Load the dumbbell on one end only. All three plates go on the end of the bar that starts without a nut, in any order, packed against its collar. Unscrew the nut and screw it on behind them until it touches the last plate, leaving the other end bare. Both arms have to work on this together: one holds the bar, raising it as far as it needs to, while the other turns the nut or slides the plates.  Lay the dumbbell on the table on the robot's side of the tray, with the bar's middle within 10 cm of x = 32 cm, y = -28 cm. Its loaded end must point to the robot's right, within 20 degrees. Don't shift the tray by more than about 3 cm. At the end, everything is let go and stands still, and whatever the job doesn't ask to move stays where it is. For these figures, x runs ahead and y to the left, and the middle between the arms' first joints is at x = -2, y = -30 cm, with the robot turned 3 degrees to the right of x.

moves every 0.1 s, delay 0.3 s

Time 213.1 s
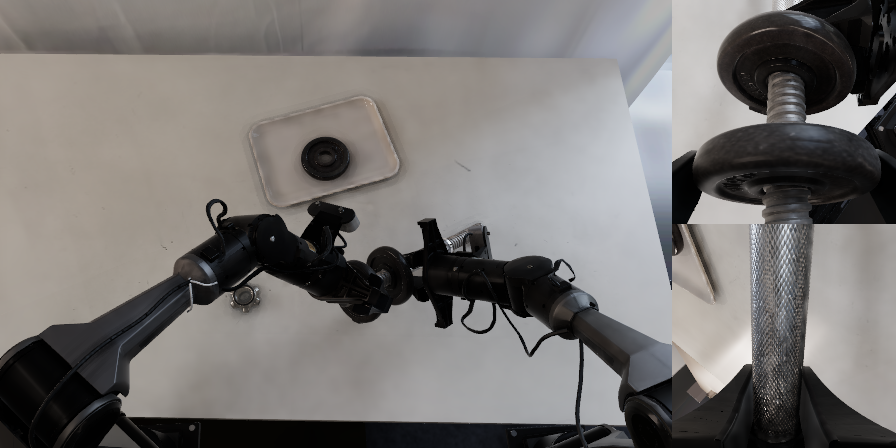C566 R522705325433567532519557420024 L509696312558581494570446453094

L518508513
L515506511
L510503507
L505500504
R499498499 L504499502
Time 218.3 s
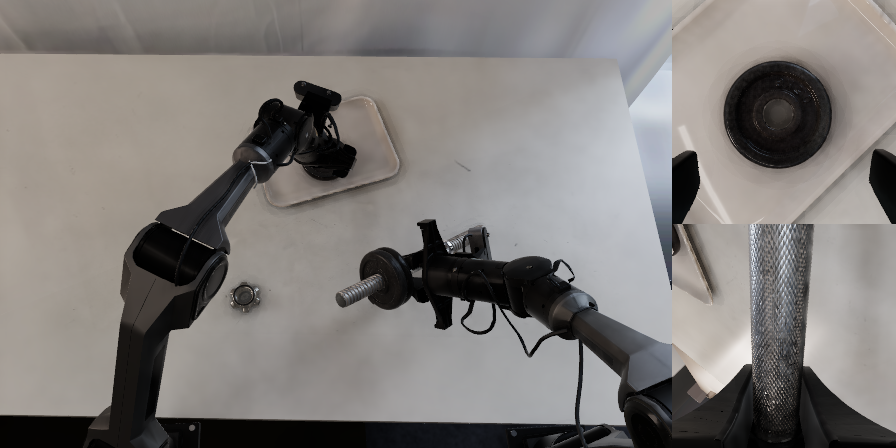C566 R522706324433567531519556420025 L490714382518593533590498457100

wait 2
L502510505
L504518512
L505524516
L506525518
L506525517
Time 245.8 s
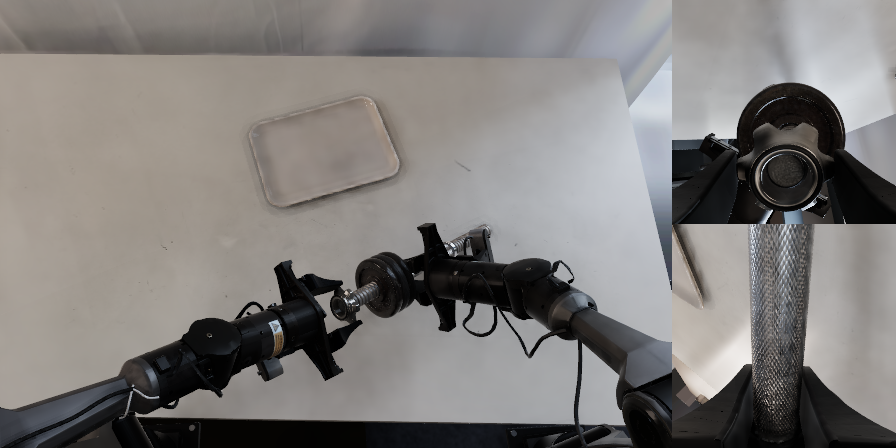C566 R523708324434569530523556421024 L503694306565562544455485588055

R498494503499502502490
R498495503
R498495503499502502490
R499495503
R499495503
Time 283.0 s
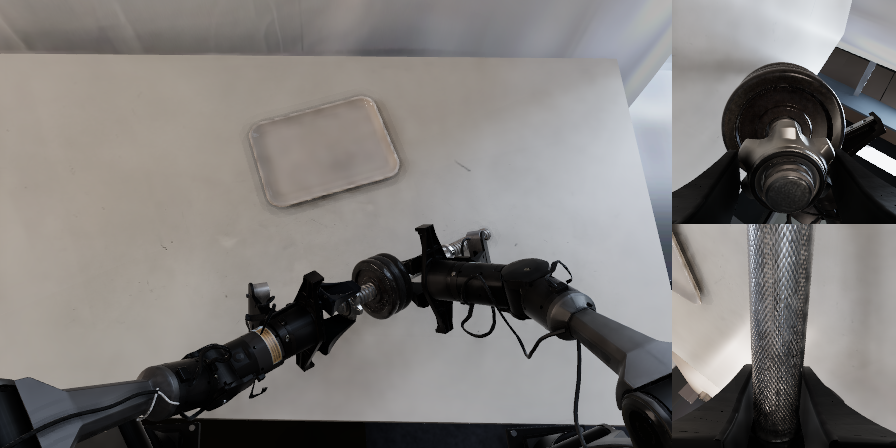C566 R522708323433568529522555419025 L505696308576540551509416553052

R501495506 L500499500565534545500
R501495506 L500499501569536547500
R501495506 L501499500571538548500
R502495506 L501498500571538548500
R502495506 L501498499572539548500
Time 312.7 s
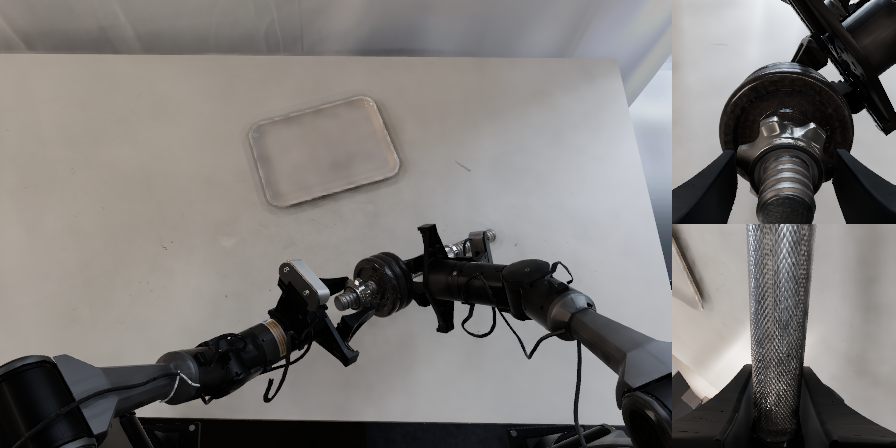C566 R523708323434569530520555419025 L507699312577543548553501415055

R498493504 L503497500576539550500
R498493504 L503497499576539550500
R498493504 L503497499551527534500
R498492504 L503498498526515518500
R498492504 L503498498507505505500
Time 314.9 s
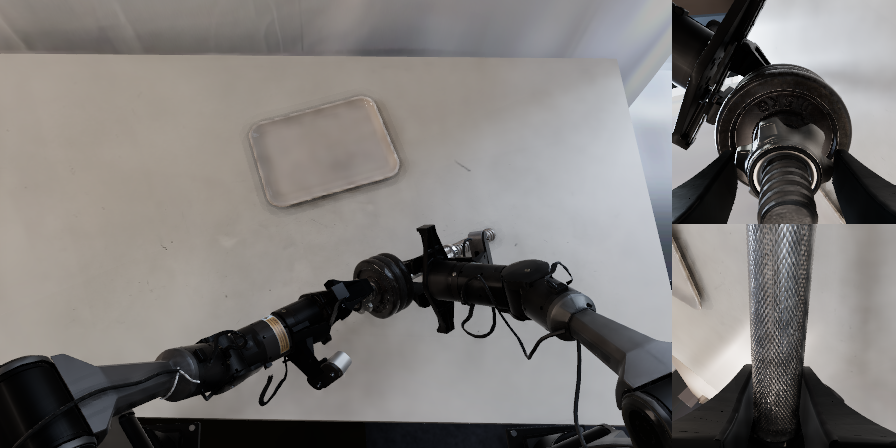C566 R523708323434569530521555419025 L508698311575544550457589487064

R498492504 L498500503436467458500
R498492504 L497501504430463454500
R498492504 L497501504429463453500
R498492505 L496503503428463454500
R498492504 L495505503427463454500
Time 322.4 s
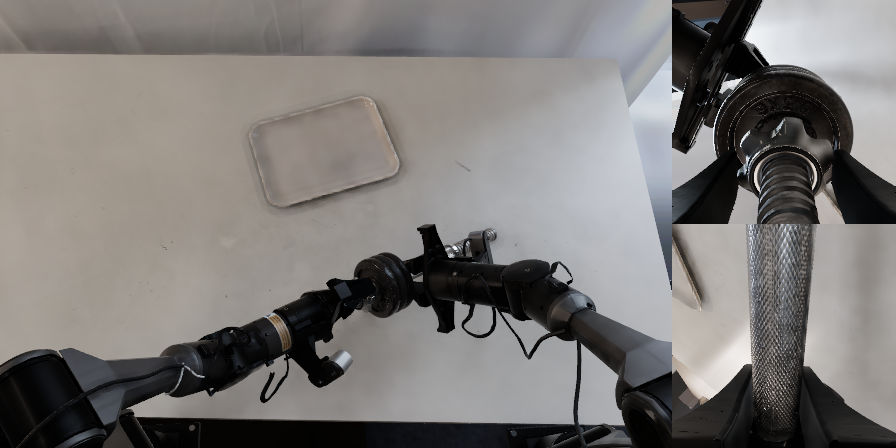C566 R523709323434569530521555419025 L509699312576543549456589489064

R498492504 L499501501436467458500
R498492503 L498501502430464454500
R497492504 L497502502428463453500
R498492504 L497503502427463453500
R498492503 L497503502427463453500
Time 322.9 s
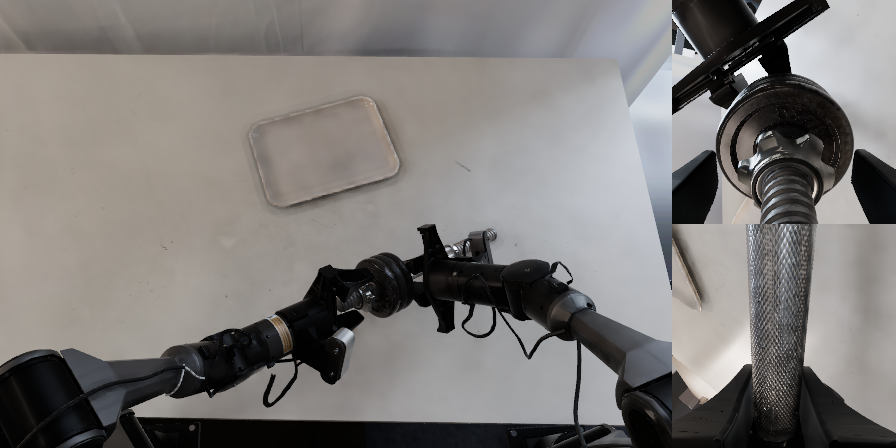C566 R523709323434569530521555419025 L509698312577543547499574433078

R497492504 L497503502427463453500
R498492504 L496503502427463453500
R498492504 L496503502427463453500
R497492504 L496503502428463454500
R497492504 L497503502428463454500
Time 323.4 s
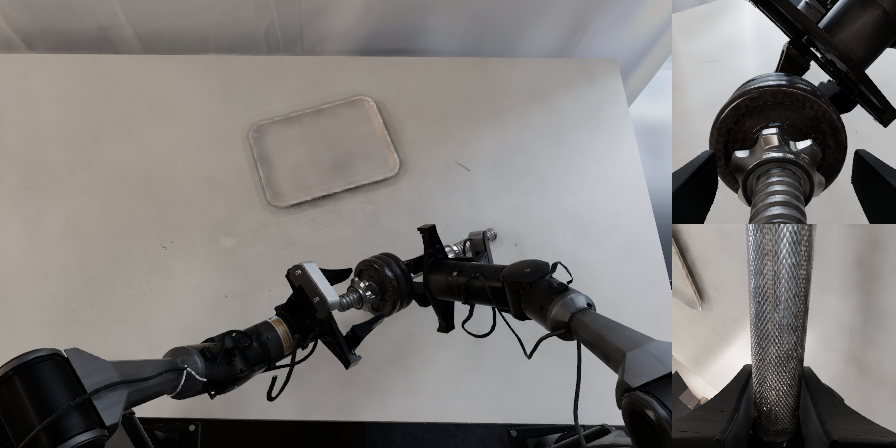C566 R523709323434569530521555419025 L509698312579541546559469426078

R498492503 L496503502428464454500
R498492504 L496503502428464454500
R498492504 L496503502451475469500
R497492504 L496503503474486485500
R498492504 L496503503492495496500
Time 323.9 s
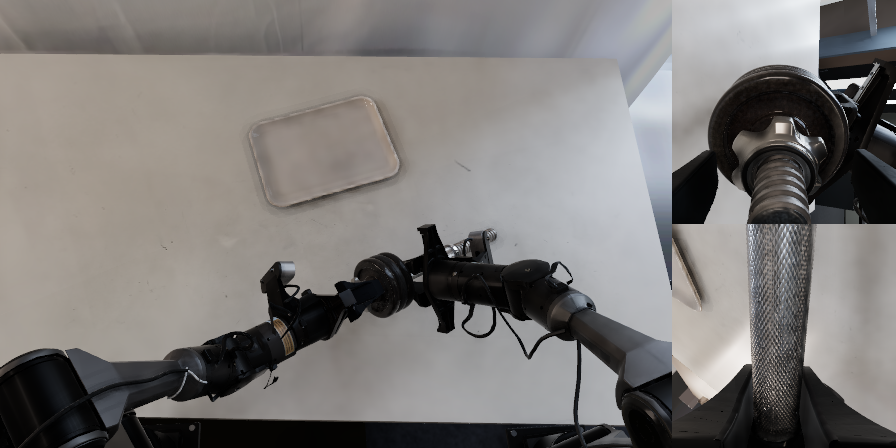C566 R523709323434569530521555419025 L509699311579538548528408526078

R498492504 L497502503498498500500
R497492504 L497501503
R498492504 L497501503
R498492504 L497501502
R497492503 L498501502
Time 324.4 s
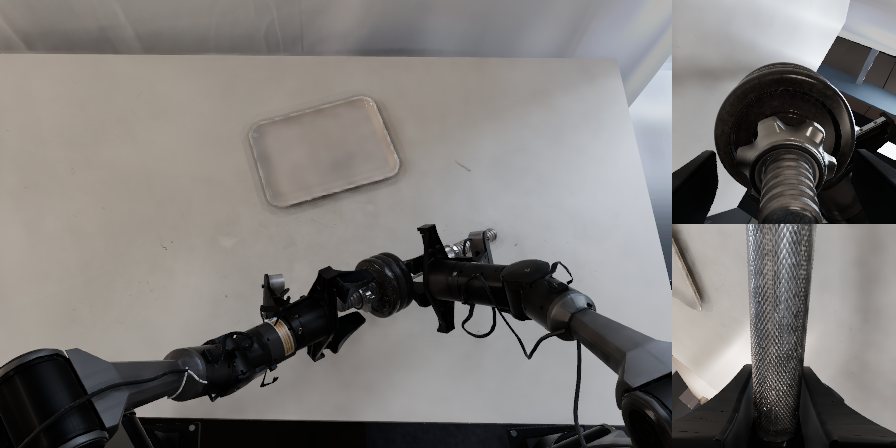C566 R523709323434569530521555419025 L509699311578538549512414549078

R497492504
R498492504
R498492504
R497492504
R498492504
R498492504 L500500499500500500495
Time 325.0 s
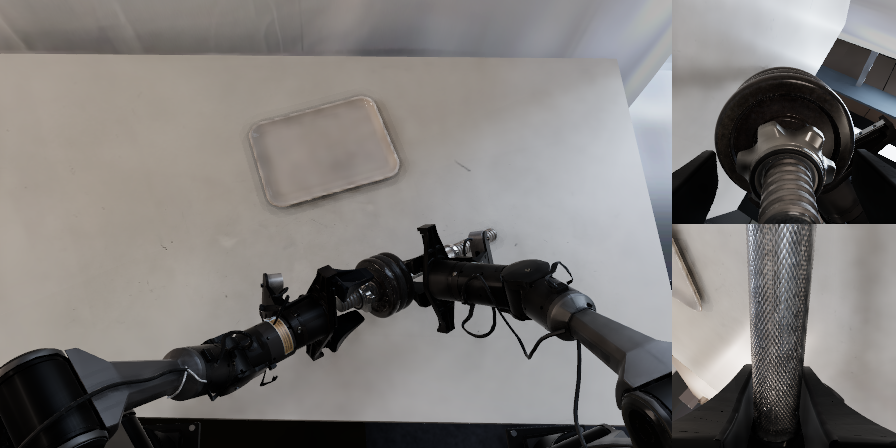C566 R523709323434569530521555419025 L509699312578539549512414549078

R498492504 L500500499500500500495
R497492504 L500500500500500500492
R498492504 L499500500500499500492
R498492504 L499500500500499500492
R498492504 L499500500500499500492
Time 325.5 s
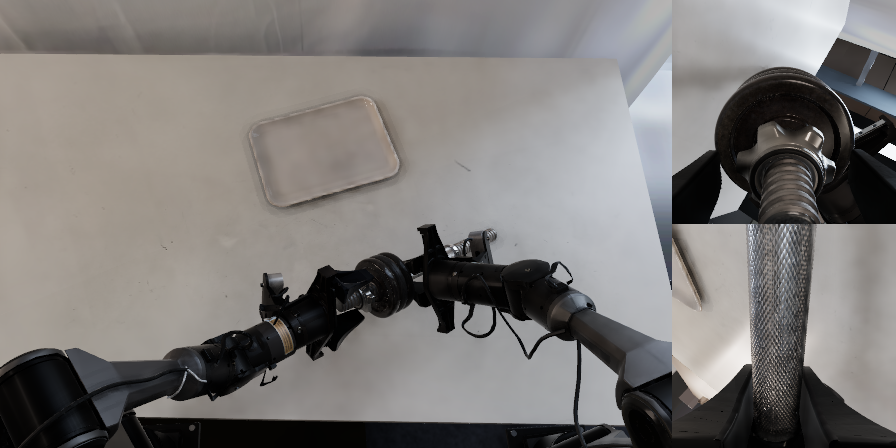C566 R523709323434569530521555419025 L509699312578539549512413549072

R497492503 L500500499499500500492
R497492504 L501500499499500500492
R498492504 L501500499499500500492
R498492504 L501499499500500500492
R498492504 L501499499500500499492
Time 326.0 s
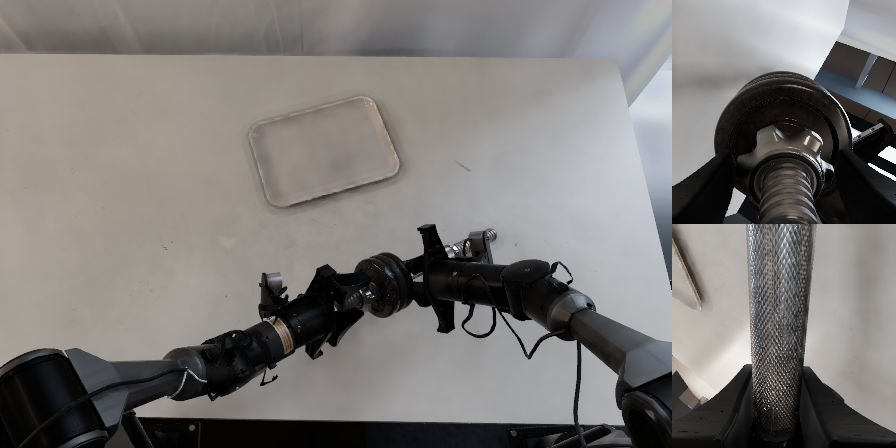C566 R523709323434569530521555419025 L508700312577539550512414549057

R498492504 L501499499500501499495
R498492504 L501499500500501500495
R498492504 L502499501520510512506
R498492504 L503499502540520524500
R498492504 L503499502560530538500
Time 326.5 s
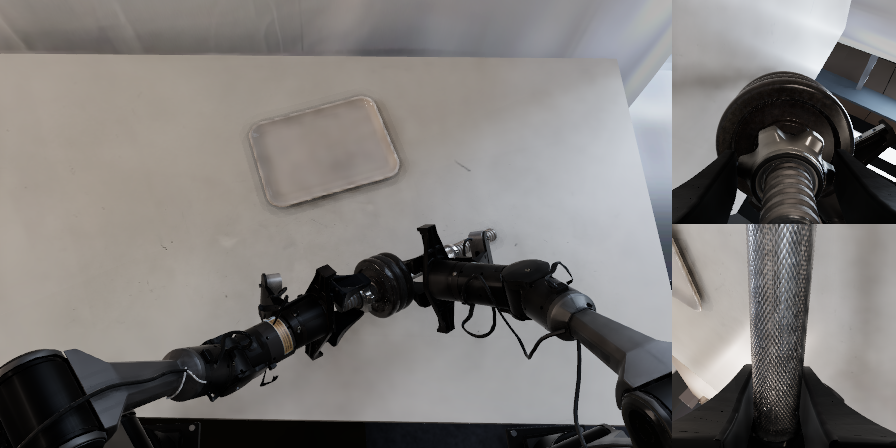C566 R523708323434569530521555419025 L508700312577539550512414550055

R498492504 L502499502571535545500
R498492504 L502500501576537548500
R498492504 L502500501578538549500
R498492504 L502500502573535546500
R498492504 L503501502567533543500
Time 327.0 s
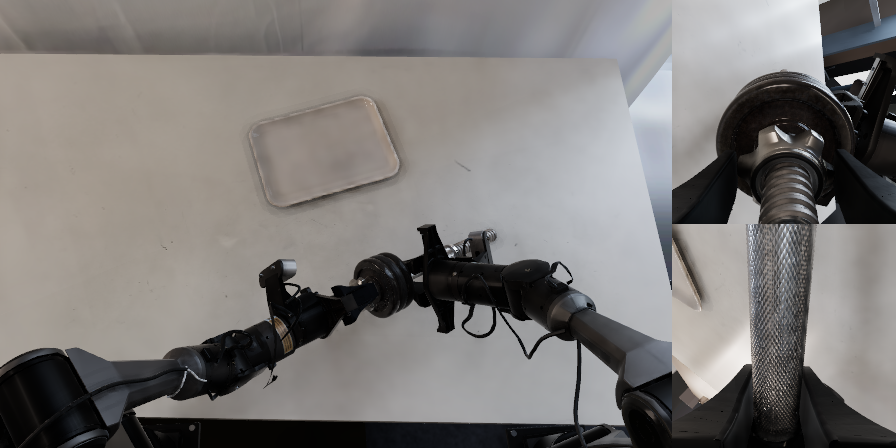C566 R523708323434569530521555419025 L508699313578540548557423470055

R498492504 L502501502568533544500
R498492504 L502501502572535546500
R498492504 L501502503576537549500
R498492504 L501502503577537550500
R498492504 L501501503577537550500
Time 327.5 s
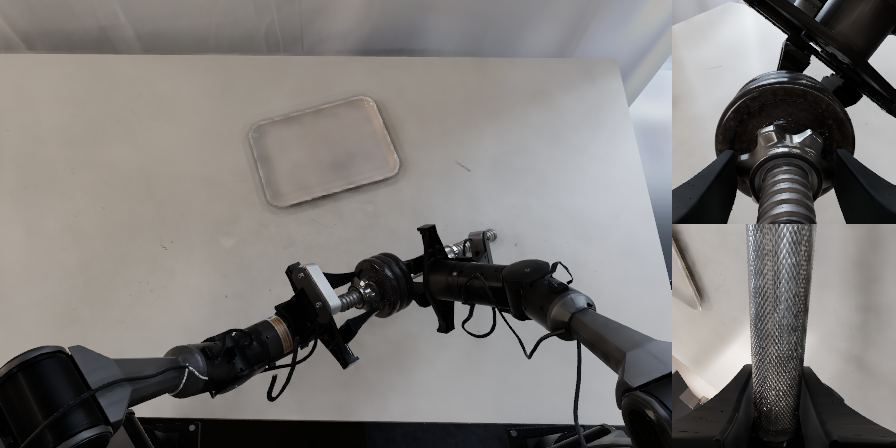C566 R523708323434569530521555419025 L509699313578541547540526412055

R498492504 L501501503577537549500
R498492504 L501501503552525533500
R498492504 L501500503527513518500
R498492504 L501500503509503505500
R498492504 L500500504
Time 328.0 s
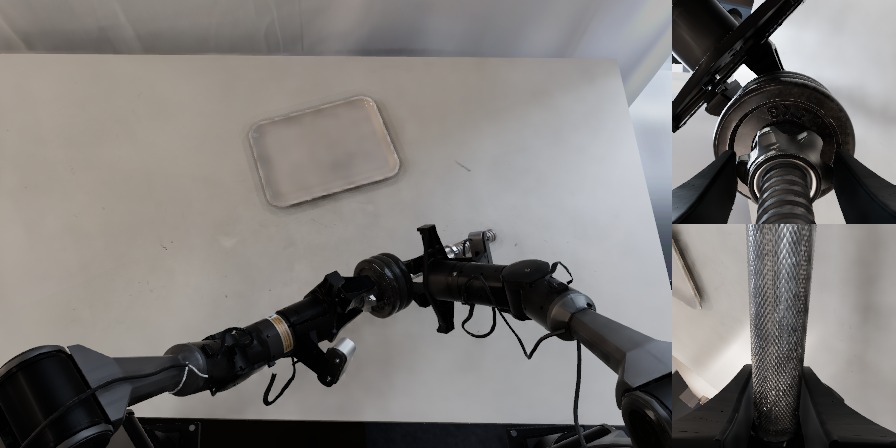C566 R523708323434569530521555419025 L509699312577542548461590482055

R498492505 L500499503
R498492505 L501499503
R498492504 L501499503
R498492504 L501499503
R498492504 L500500502
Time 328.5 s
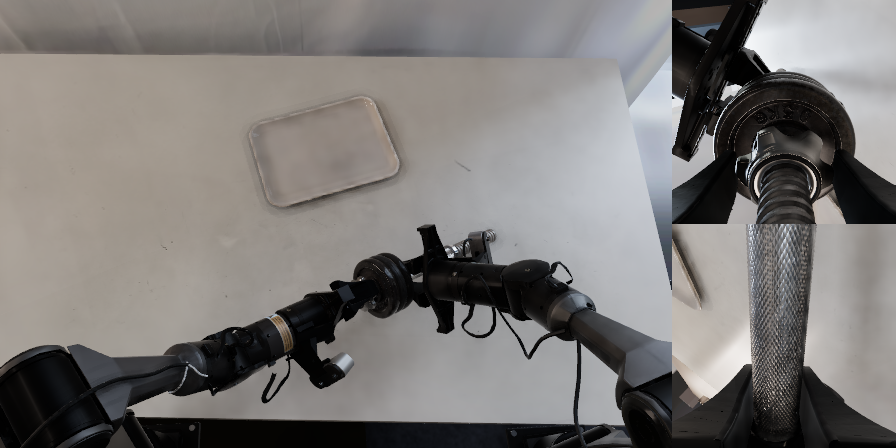C566 R523708323434569530521555419025 L509699312576542549456589491055

R498492504 L500499502
R498492504
R498492504
R497492504
R497492503 L500500500500500500524
R497492503 L500501500500500500524
R498492504 L500501500476489485515
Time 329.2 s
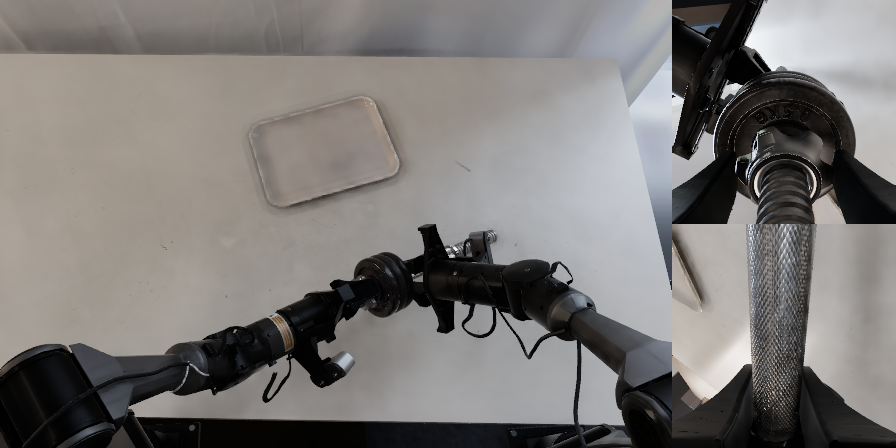C566 R523709323434569530520555419025 L510699312576542549456590491055

R498492504 L499502499453478470500
R498492504 L499502499435470459500
R497492503 L500501498430467455500
R497492503 L499502498428466454500
R497492504 L499502497428466454500
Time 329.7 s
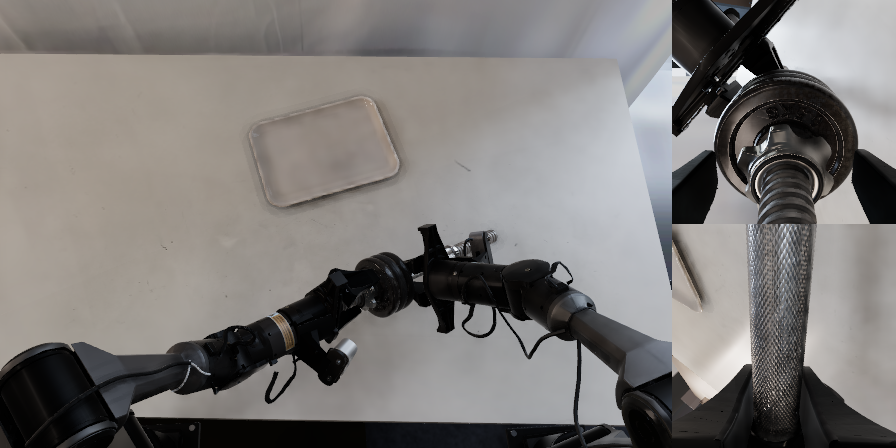C566 R523709323434569530520555419025 L510699313577542548485585450079

R498492504 L499502497427466453500
R498492504 L499503496427467453500
R498492504 L499503496427467453500
R497492503 L499504495427467454500
R497492503 L499504495427467454500
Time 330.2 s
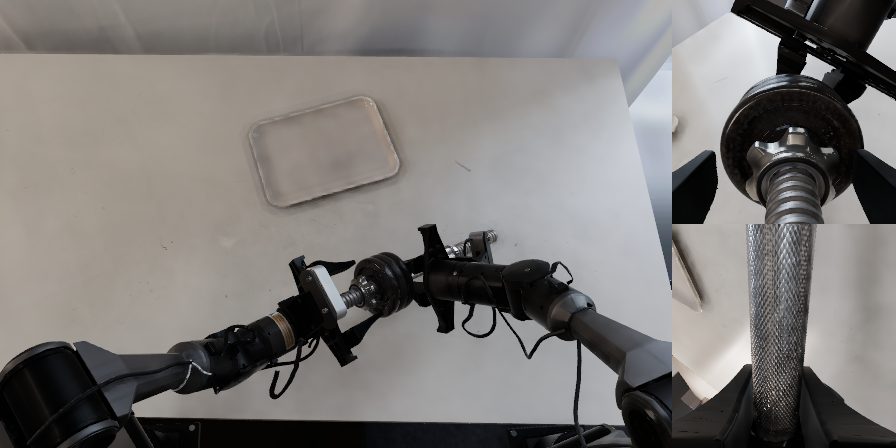C566 R523709323434569530520555419025 L509699314578540548555493417079

R497492504 L499504495427467454500
R498492504 L499504495427467454500
R498492504 L499504495427467455500
R497492504 L499504495451478470500
R497492503 L499504495474489486500
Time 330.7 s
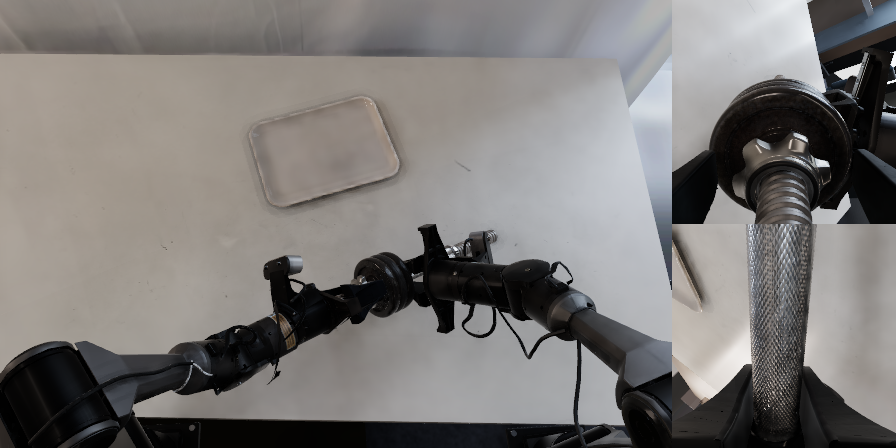C566 R523709323434569530520555419025 L509699314579537549540409504079

R497492503 L499502496492497497500
R498492504 L499502496
R498492504 L500501495
R498492504 L500501495
R497492503 L500501496
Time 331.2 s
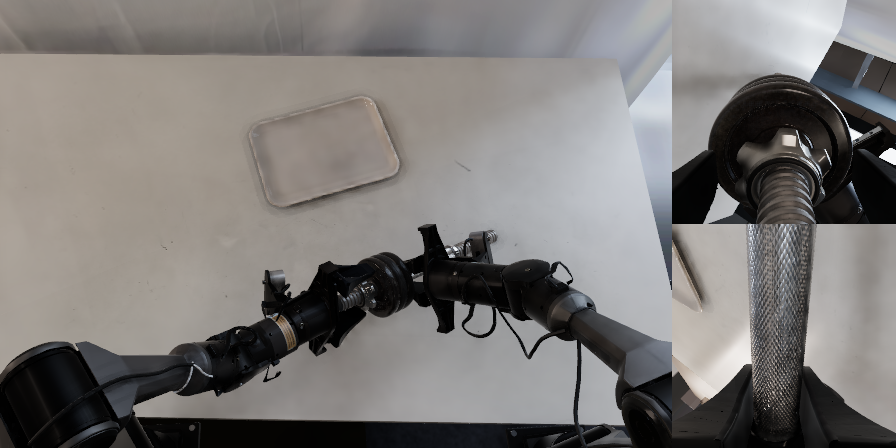C566 R523709323434569530520555419025 L509700314578538551510413549079

R497492503 L499501498
R497492503
R498492504
R498492504
R498492504
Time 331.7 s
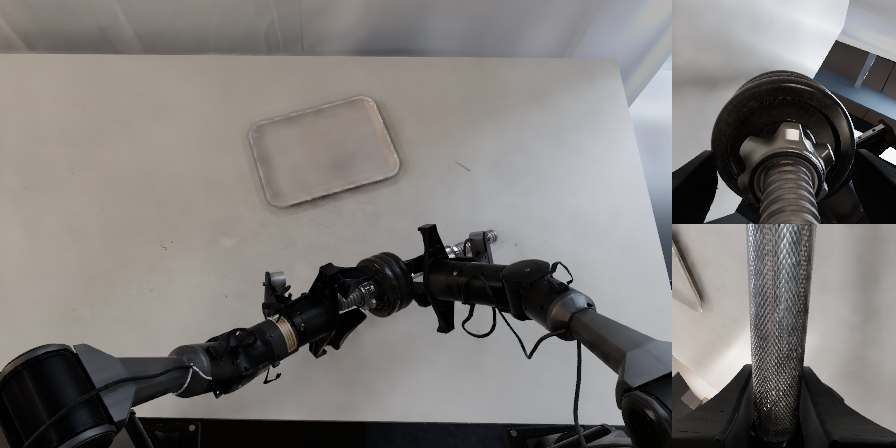C566 R523709323434569530520555419025 L509700313578538550511414549079

R497492503
R497492503 L499501499500501500495
R497492504 L499501500500501500495
R498492504 L500500500500500500492
R498492504 L500499500500500499492
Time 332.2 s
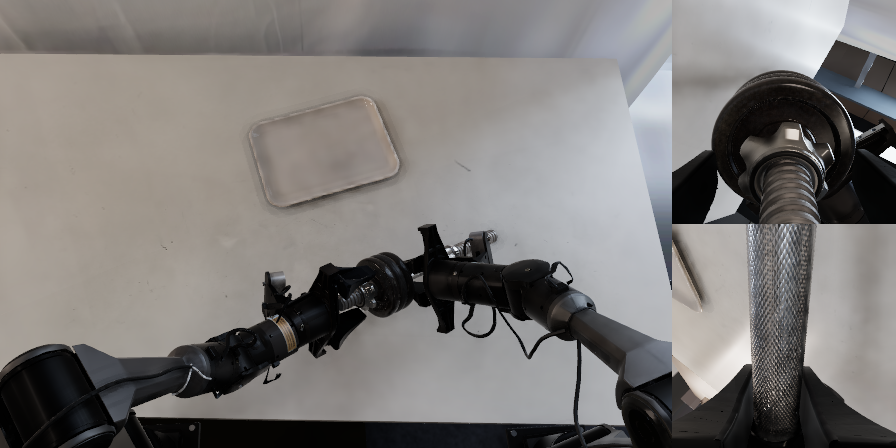C566 R523709323434569530520555419025 L509700313578538550511414549077

R498492504 L500499501500500499492
R497492503 L500499501500499499492
R497492503 L501499501500500499492
R497492504 L500499501500500499492
R498492504 L500499501500500500492
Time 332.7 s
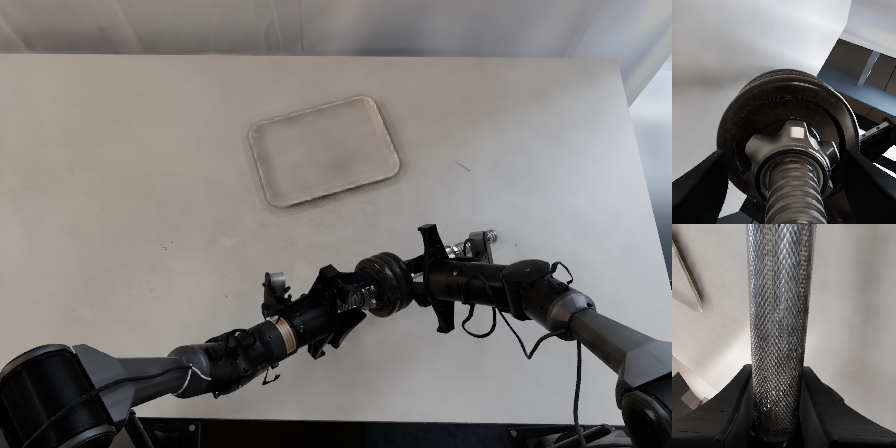C566 R523709323434569530520555419025 L509700312578539549512414549063

R498492504 L501500500500500500492
R497492504 L501500500500500500492
R497492504 L500501500500500500492
R497492504 L500501500500500500495
R498492504 L500500500500500500506
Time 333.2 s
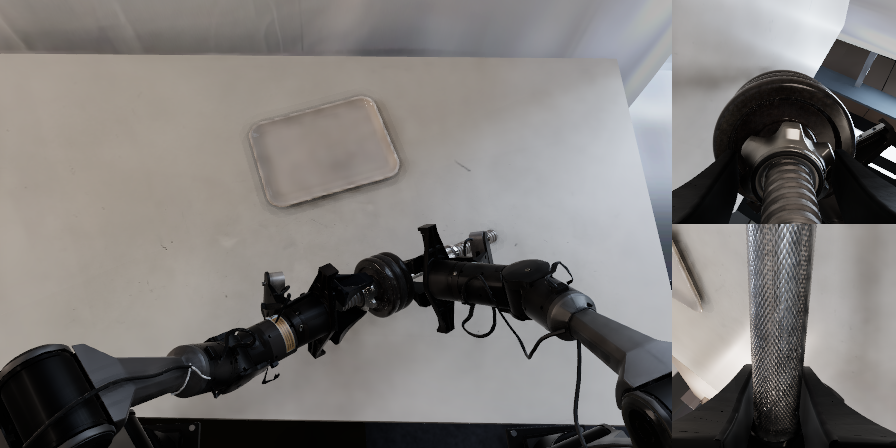C566 R523709323434569530520555419025 L509700313578538550511413549054

R498492504 L501500500520510513500
R497492503 L502500501539519526500
R497492503 L502499501560529539500
R498492504 L502499501571534545500
R498492504 L502499501576537549500
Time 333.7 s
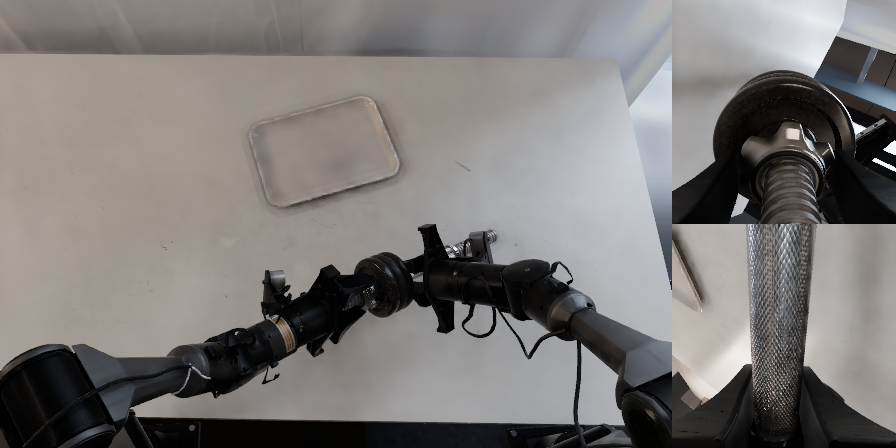C566 R523709323434569530520555419025 L509700313578538549524409533053

R498492504 L502499500578538550500
R497492503 L503500501573536547500
R498492503 L503500501568533543500
R498492504 L503500501569534543500
R498492504 L503500501573536546500
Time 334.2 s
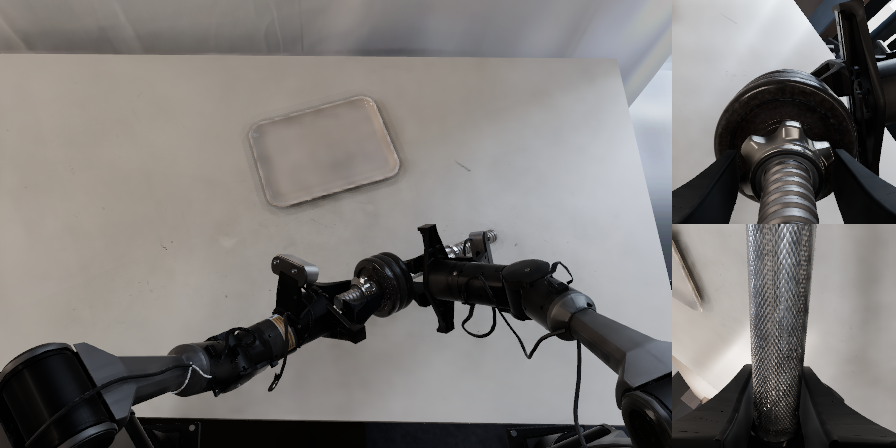C566 R523708323434569530520555419025 L509700313578541547561462431053

R497492503 L503500501576538549500
R497492503 L502500501578538550500
R498492504 L502499501578538550500
R498492504 L502499501578537550500
R498492504 L502499501552525534500
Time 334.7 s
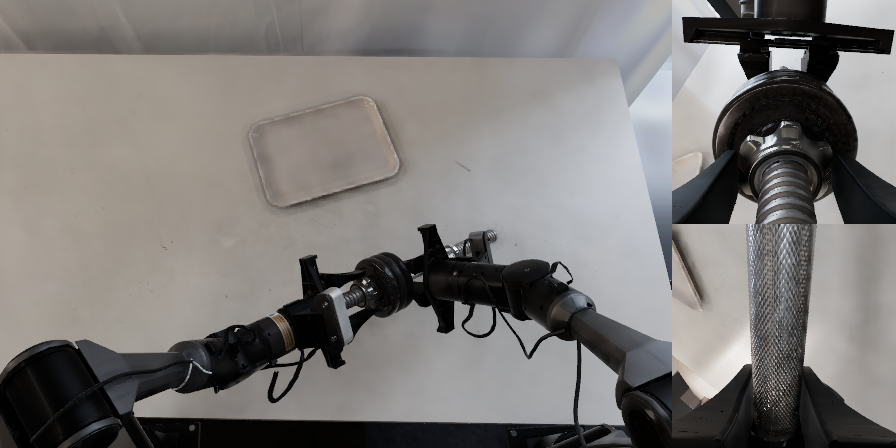C566 R523709323434569530521555419025 L510699313577542547505570429054

R498492504 L501499500527513518500
R498492504 L501499500508504505500
R498492504
R498492504
R498492504
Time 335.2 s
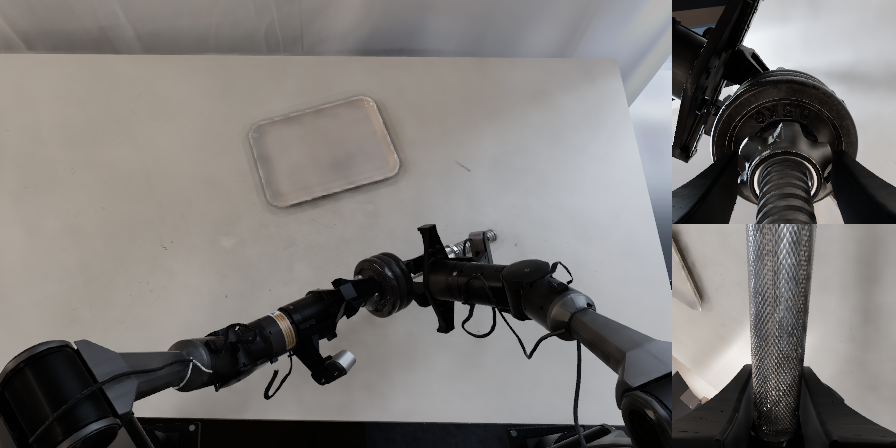C566 R523709323434569530521555419025 L510700313576542549455589494053

R498492504
R498492504
R498492504
R498492504
R498492504
R498492504
R498492504
R497492504 L501500500500500500526
R497492503 L500501500500500500526
R497492504 L500501500476488485516
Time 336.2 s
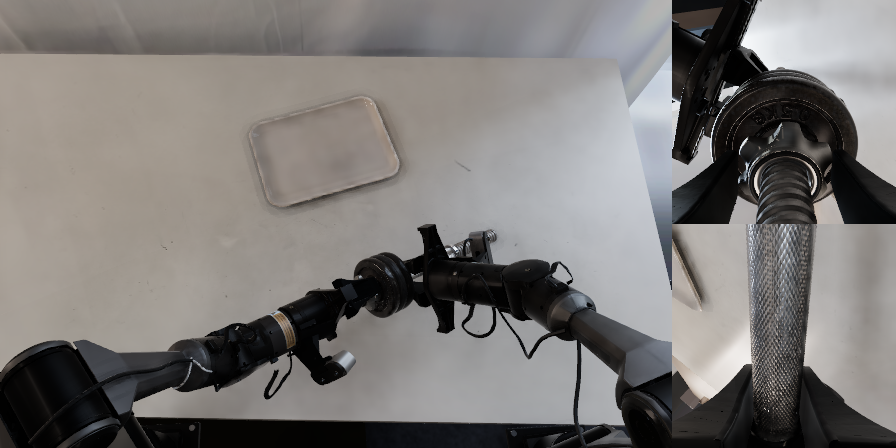C566 R523709323434569530521555419025 L510700313576542549455589494053

R498492504 L499502500453477470500
R498492504 L499502500434468459500
R498492504 L498502501428465454500
R497492504 L498502500426464453500
R497492504 L498502500426464453500
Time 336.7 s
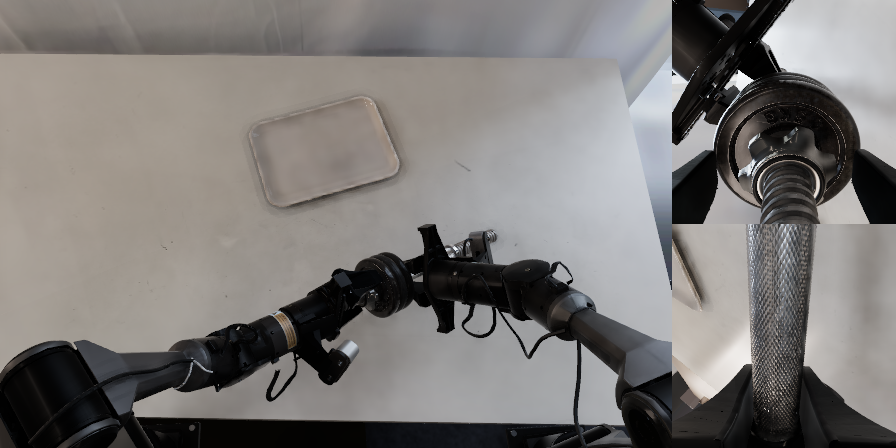C566 R523709323434569530521555419025 L511699313577543547481586453079

R498492504 L498503500426464453500
R498492504 L498504500426464453500
R497492503 L498504500426464453500
R497492503 L497504500426464453500
R498492504 L497505499426464454500
